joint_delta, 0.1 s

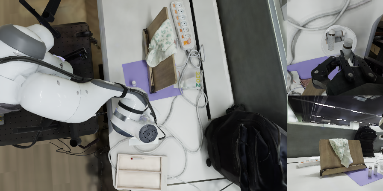R joints -62 26 23 -124 -6 135 -119, 402 -302 108, -12 20 -97, -99 9 14, 23. Camera 435 -314 1084, 1 12 -99, 99 -12 0

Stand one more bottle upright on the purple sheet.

R560396487368395619619477
